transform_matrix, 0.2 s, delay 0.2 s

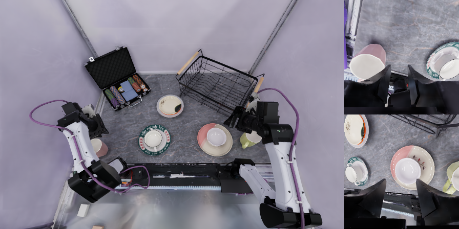R 198 -255 212, 63 23 -74, -11 -92 -38, 64. L 173 400 156, 36 5 -93, 44 -89 12, 33. Camera -110 15 851, 49 3 -87, 1 -100 -3
right matrix: 0.767 -0.112 0.631 0.198 -0.323 -0.918 0.230 -0.255 0.554 -0.381 -0.741 0.212; gripper: 0.064
left matrix: 0.827 0.435 0.357 0.173 0.449 -0.892 0.049 0.400 0.339 0.120 -0.933 0.156; gripper: 0.033

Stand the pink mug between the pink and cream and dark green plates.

right matrix: 0.769 -0.112 0.630 0.198 -0.323 -0.918 0.230 -0.255 0.552 -0.381 -0.742 0.212; gripper: 0.065
left matrix: 0.865 0.440 0.241 0.136 0.432 -0.898 0.091 0.411 0.256 0.025 -0.966 0.160
